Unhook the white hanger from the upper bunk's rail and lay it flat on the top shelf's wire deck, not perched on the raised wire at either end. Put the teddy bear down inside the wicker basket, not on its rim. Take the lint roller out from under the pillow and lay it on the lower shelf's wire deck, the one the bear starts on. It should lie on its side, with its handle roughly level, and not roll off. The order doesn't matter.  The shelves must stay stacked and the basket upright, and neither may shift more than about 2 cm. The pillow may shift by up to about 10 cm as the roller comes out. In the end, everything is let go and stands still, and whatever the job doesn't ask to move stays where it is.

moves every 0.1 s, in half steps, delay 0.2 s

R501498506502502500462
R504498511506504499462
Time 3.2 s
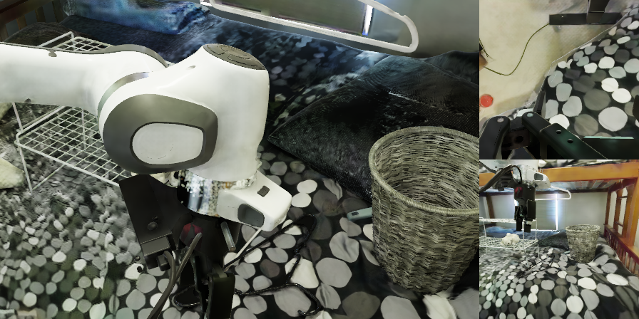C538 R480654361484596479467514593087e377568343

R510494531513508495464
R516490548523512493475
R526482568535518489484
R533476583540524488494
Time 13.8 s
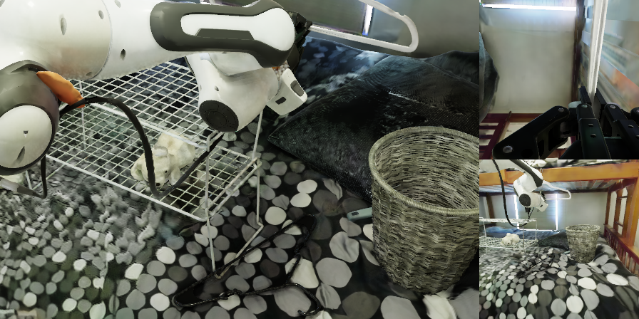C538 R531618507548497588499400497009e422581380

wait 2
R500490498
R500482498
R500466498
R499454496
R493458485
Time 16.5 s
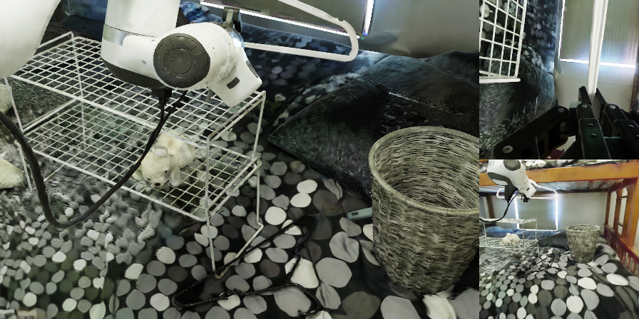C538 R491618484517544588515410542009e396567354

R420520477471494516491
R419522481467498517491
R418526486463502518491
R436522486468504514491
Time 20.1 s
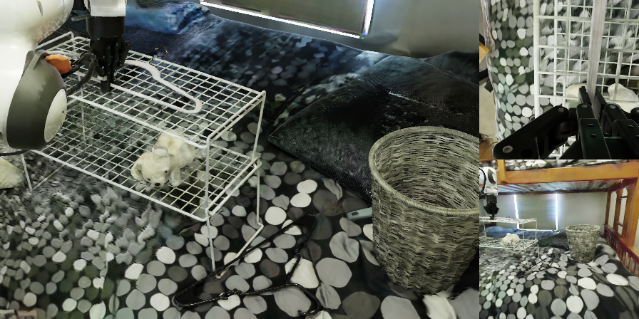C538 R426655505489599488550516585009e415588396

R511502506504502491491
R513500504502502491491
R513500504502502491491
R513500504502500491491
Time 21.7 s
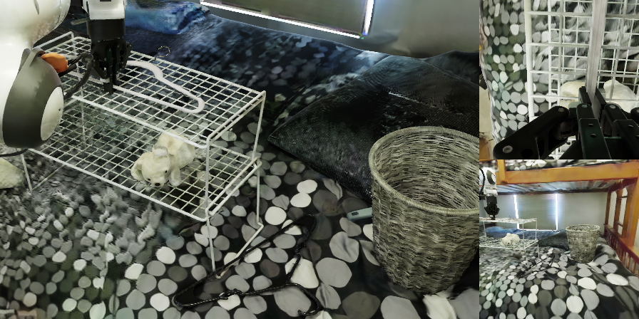C538 R428655506493599489551513585009e414587395

hold
R498500502500500502526
R498498502500500502526
R498498502500500502526
R498498500500500502516
R498488500500500502507
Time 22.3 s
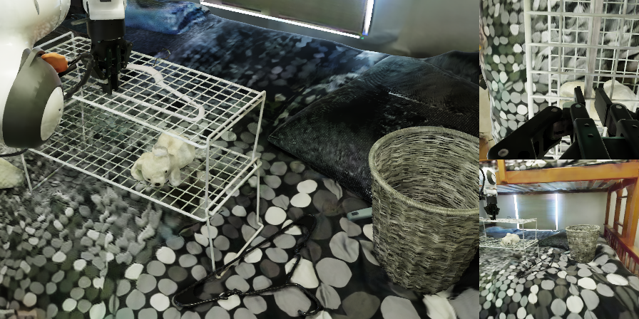C538 R428655506493599489551513585028e414587395

R498478500
R501456496502502502500
R500438490504502501500
R503436475509506502513
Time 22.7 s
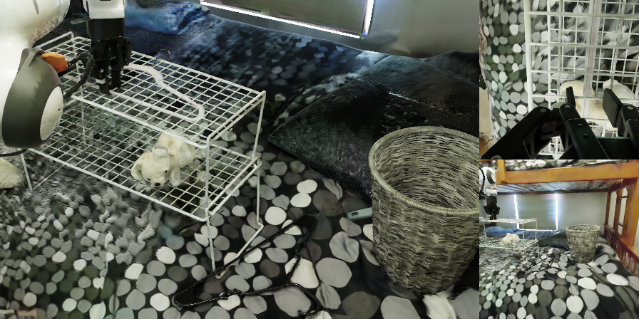C538 R428654507494599490551511585035e414586394

R504442458513508504513
R508460446517510505511
R510480437519510502500
R509496429521508502500
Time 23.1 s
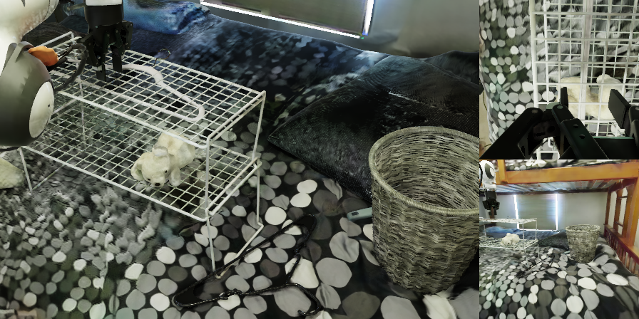C538 R429644505493600498555506584049e411582388

R506506425523508502500
R507508421525508501500
R510508416526510499500
R511508412528510499500
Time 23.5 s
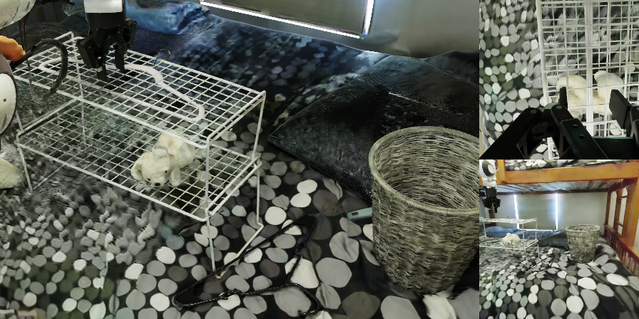C538 R432642498491599512560496580049e404573374

R511508408531510500500
R511510408533512502500
R513512408533514502500
R513516410535516501500
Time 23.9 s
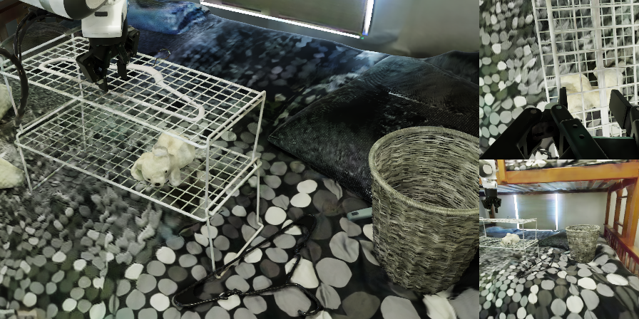C538 R434642489490596527565486575049e394569361

R513520412535516503500
R511528412538518505500
R510532416538520509500
R507540421541522510500
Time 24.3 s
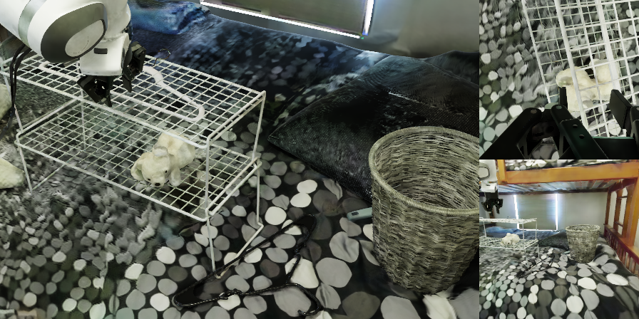C538 R438644478491589545573475564049e382568349

R506544427540522515500
R505552434538524517500
R505556442538524519500
R505558450537522523500
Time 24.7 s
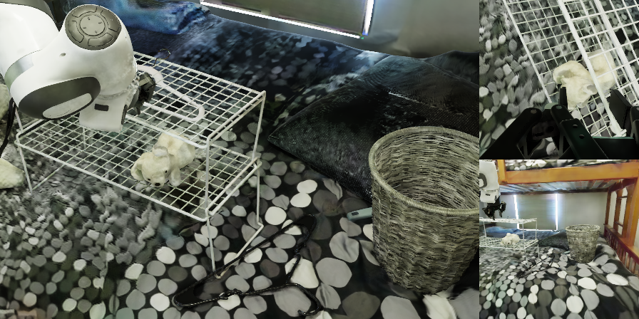C538 R443651466492575566585470544049e377569337

R506560456536520526500
R507560462536520526500
R510558467538520525500
R511556482537520523500
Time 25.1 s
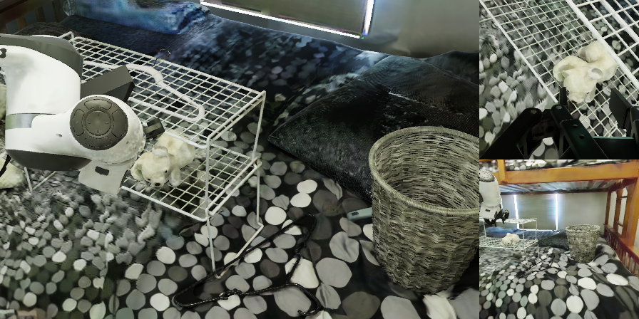C538 R446661457493559580594476526049e379569332

R509558494539520523500
R505554517541520521500
R506552531540522519500
R505548548539524513500
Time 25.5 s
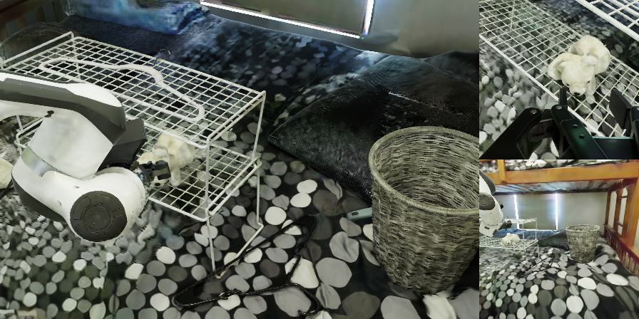C538 R448669453500542591599485507049e384568334

R505544558540526508500
R504530550527518505500
R504528550525516503500
R504520550525514501500
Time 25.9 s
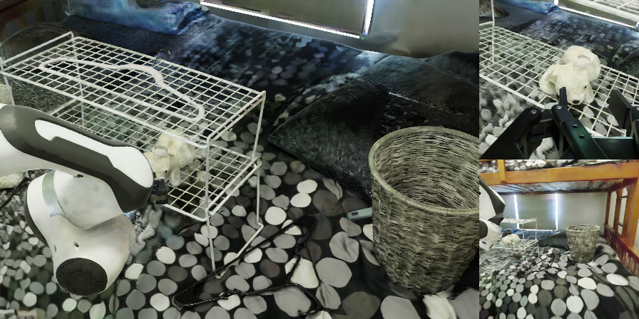C538 R449675457510526596599492492049e390567341

R501512547522512500500
R498516543520510500500
R498514541520508500500
R496512542520506500500
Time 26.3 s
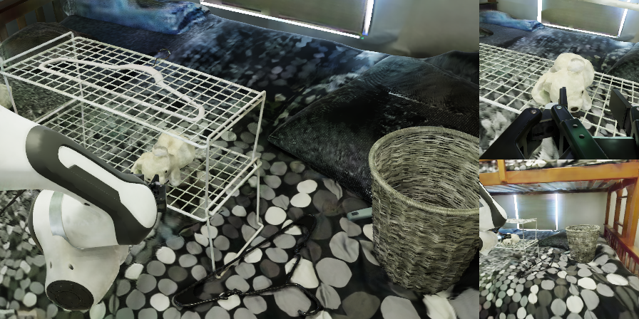C538 R450678461518516597598496482049e396567350

R495510536514504499500
R494512534512504500500
R493508536514504499500
R493504536514502499500
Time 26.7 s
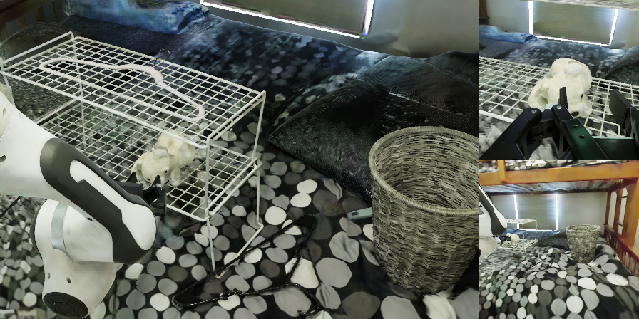C538 R450680463522510597598498478049e400568355

R490506534514502499500
R492506532512502500500
R494504530510500498500
R493502528507498496500
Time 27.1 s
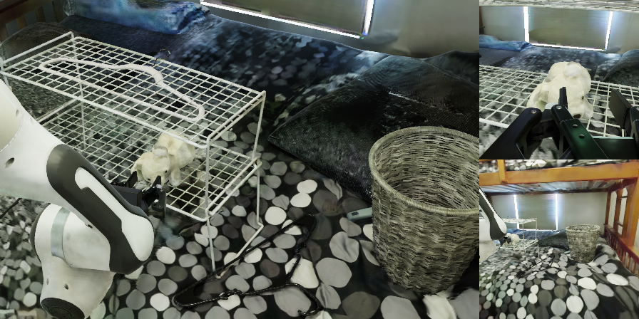C538 R450680464525505597597501475049e402569359

R493498526506498497500
R495496525506498497500
R495494525505498495500
R495494525505498495500
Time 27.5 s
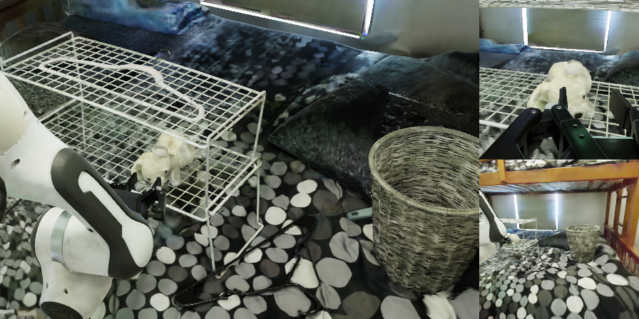C538 R450681465525504597597502475049e403569362

R494498524
R495502517
R498502511
R501502504
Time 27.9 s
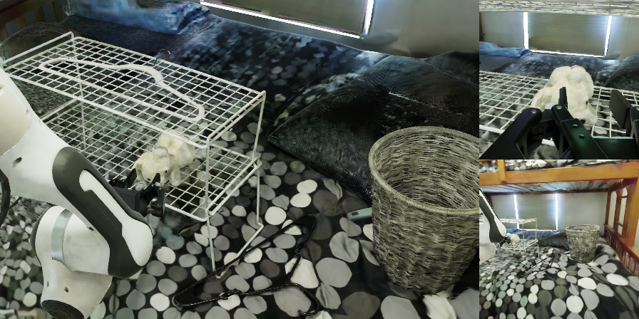C538 R449681467524502597597500476049e404570363

hold
R502498498
R501496496
R501496496
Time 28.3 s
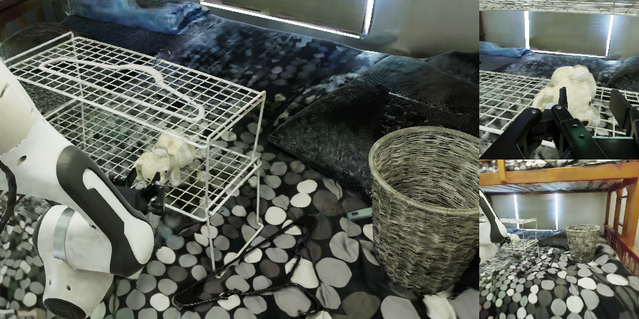C538 R449681468524502597597500476049e405570365

R501496496
R501496496
R501496496
R501496496
R501496496
R503496504
R504498511
R510498533
R512500553
R514506573
R514516581
R509524568
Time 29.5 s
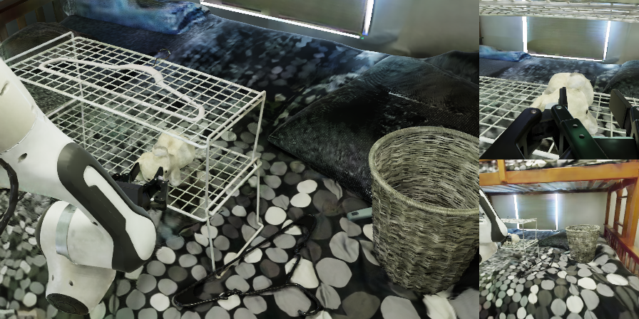C538 R451678472525499597597500475049e405571366

R508528564
R509528555496498503500
R508526549
R507526546
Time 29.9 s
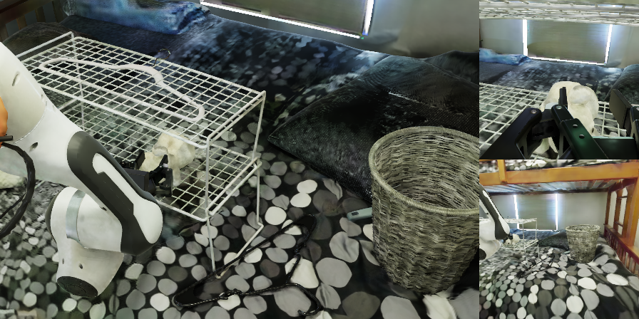C538 R453678480525499597597500475048e407572370

R506524542
R505522538494500503500
R503522536494500503500
R502520530494500503500
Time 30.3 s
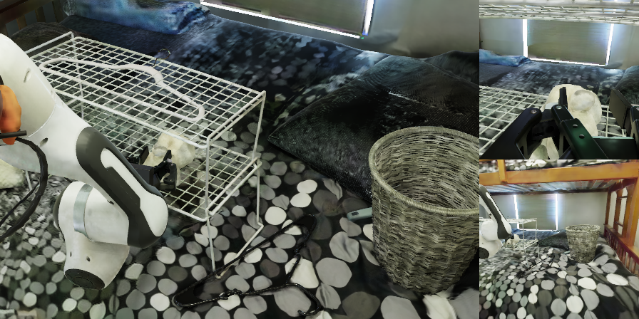C538 R454679485525498597597500475049e409574374

R499520529494498503500
R501520528494498503500
R501520526494498503500
R500520522494500503500
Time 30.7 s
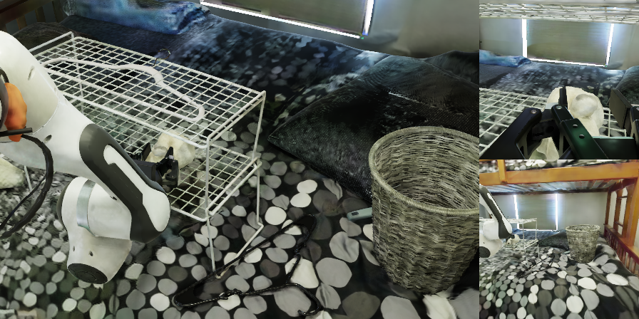C538 R455679487525498597597500475049e409574375

R498520519494500503500
R497520515494500503500
R497520515494498503500
R496520513494498503500
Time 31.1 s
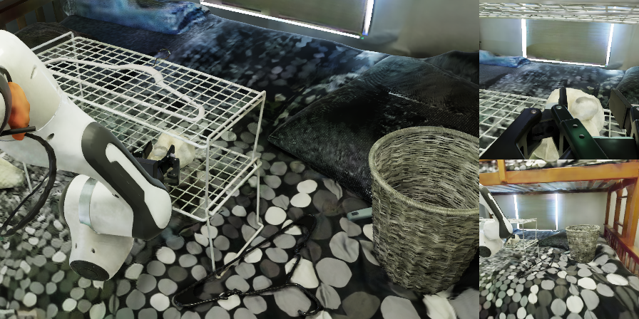C538 R455679489525498597597500475049e410575376

R498516513
R498512509
R499506504
hold
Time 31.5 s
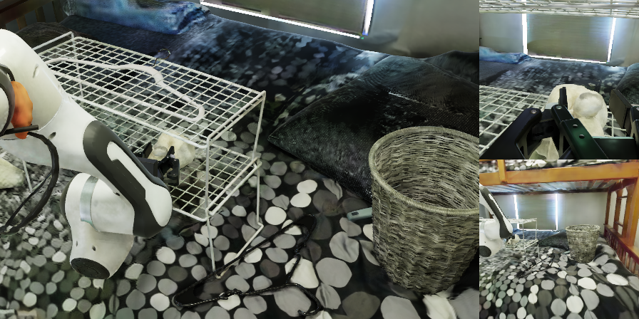C538 R455681490524500597597500476049e410575377

hold
hold
hold
hold
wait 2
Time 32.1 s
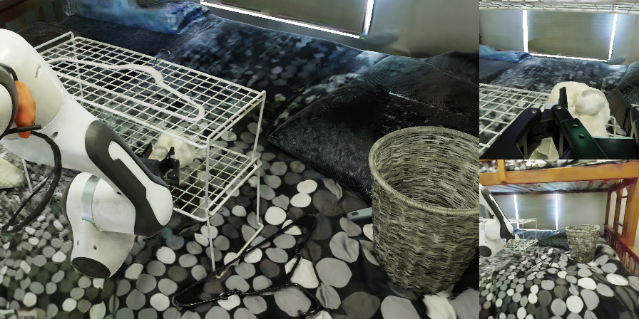C538 R455682490524501597597501476049e410576378

hold
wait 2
R500498498500500500460
R500498498500500500460
R500498498500500500460
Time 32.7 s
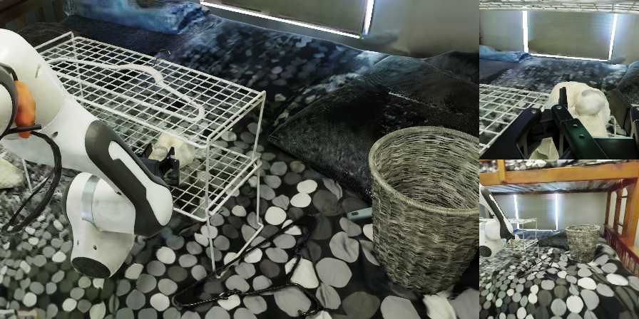C538 R455682490524501597597501476041e410576378

R500498498500500498464
R500498498500500498470
R500498498500500498470
R498490492500500498470
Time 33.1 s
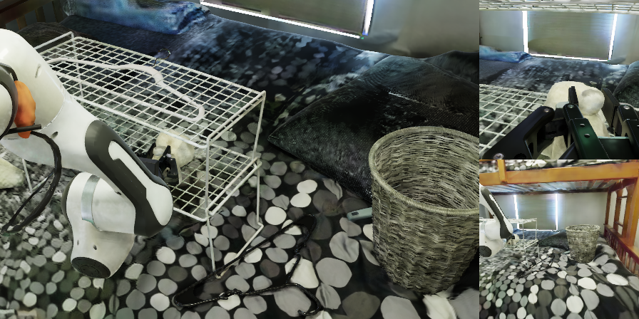C538 R455682490524501597597501476030e410576378

R498482488
R493472467496498501490
R488464447494498501490
R483464422488494502490
R479464404484492503490
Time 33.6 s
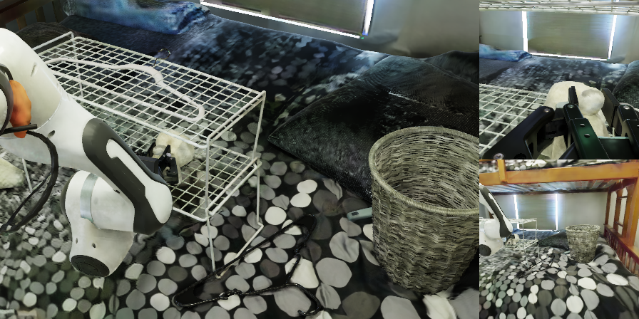C538 R454680489524503597597501476030e408574374

R481466404484492503490
R484464399484494503490
R486462399484494501490
R487460394482494501490
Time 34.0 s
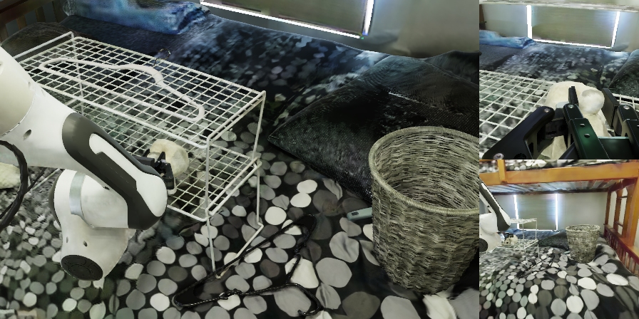C538 R453678477521513597598500479030e402569362

R489464414488496500490
R494460416487498498490
R497458413485498497490
R500458406481498498490
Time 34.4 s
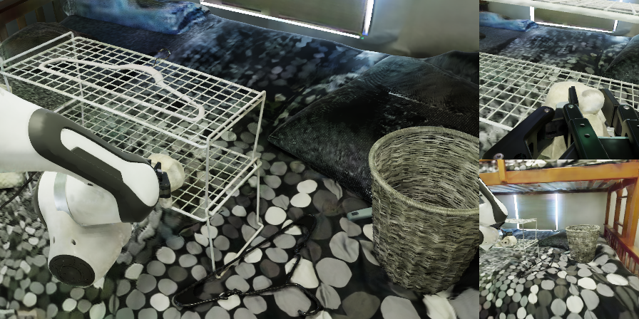C538 R452674463519524595598498480030e392567345

R501460424487500496490
R507454423489500496490
R509454421487500494490
R513458420485500495490
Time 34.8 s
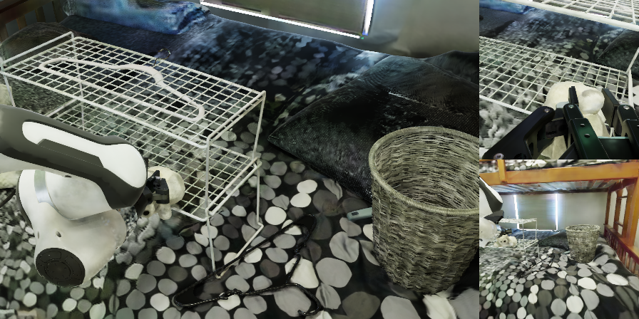C538 R454669451520533592598495480030e383569332

R528452423484502493490
R537450430484502493490
R541454439485502495490
R554458451487502494490e492520449
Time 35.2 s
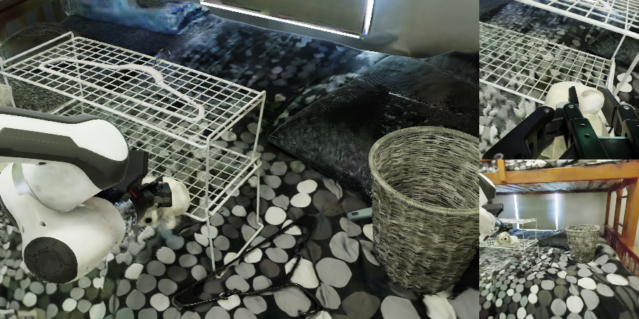C538 R458664441523541588597490480030e377572323

R562462461487502496490e504510471
R570464472487502496490
R555472487491502498490
R561474498491502498490
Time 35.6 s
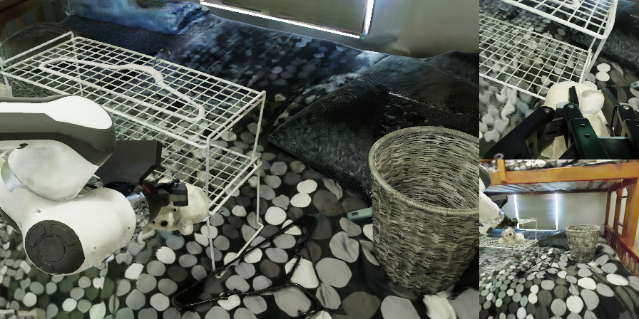C538 R469657432527547584596484477030e374575316

R572478502489502498490
R588478501487504498490
R578488503490504500490
R585494508490504502490
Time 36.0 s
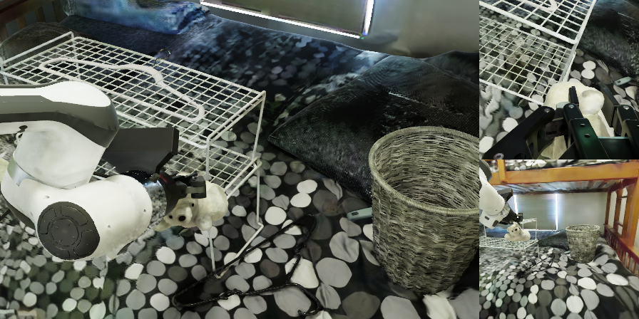C538 R476652430530549582595481476030e376574316

R590496511490504502490
R600494513488504500490
R587498516490502502490
R589500519490502502490
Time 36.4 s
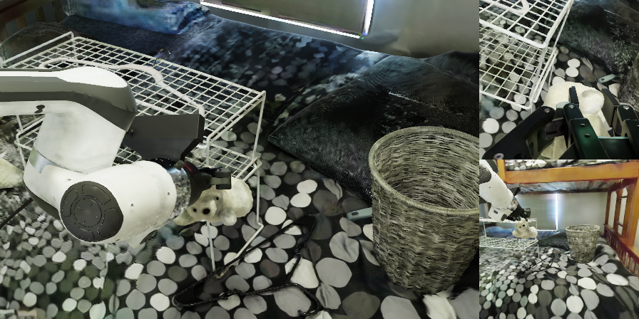C538 R488648429535551579594479472030e379572322

R592500521490502502490
R602496521492502502490
R585500520492502502490
R587502520492500502490
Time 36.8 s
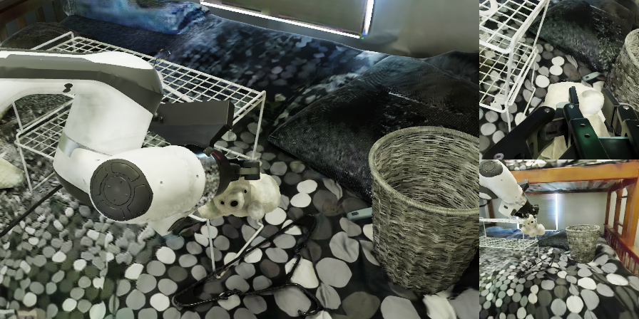C538 R499645430539552576592477469030e384569328

R592502521492500502490
R600498521492502502490
R583502520493500504490
R586502524493500504490
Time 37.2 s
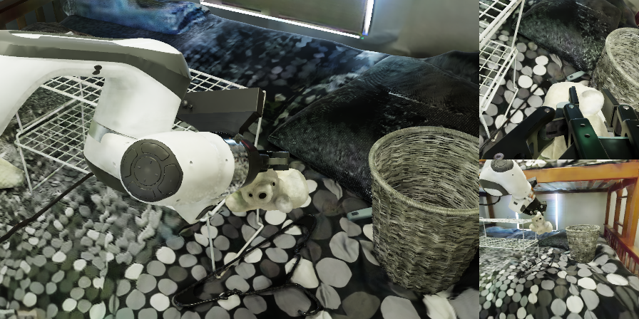C538 R511641430543553573590474466029e389568335

R591502525493500504490
R601500525492500502490
R584506522493498504490
R589508525493500504490
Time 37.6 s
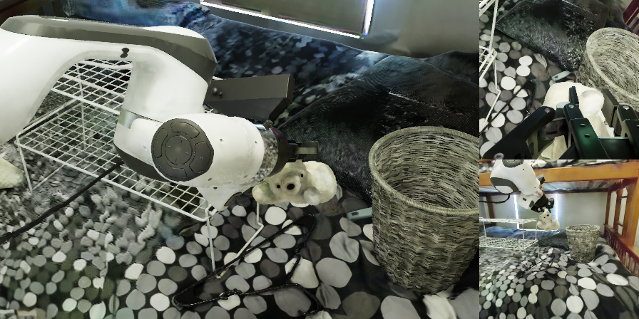C538 R523638431546554570589472463029e395567342

R591510529491500504490
R600506533491502504490
R585512530493500504490
R588516534493502504490
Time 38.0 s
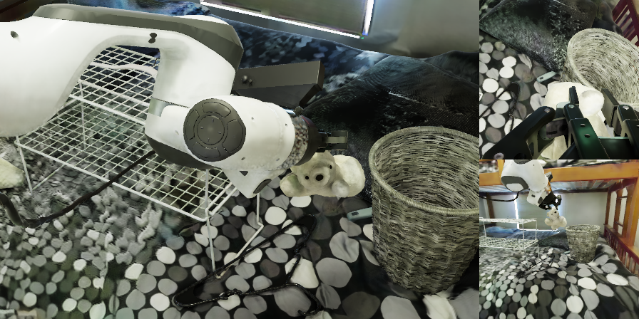C538 R534635432550555567587470461029e401568348

R593518537491502504490
R601514539491502504490
R582518535491500504490
R585522538491502504490
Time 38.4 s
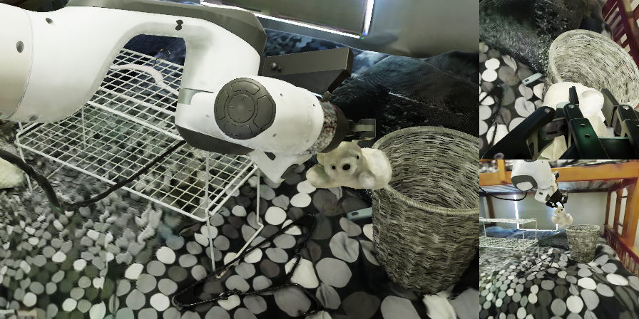C538 R546632435553556563585468458029e408569355

R588524542491502504490
R592522545491504504490
R600524552491506504490
R605528555490506502490
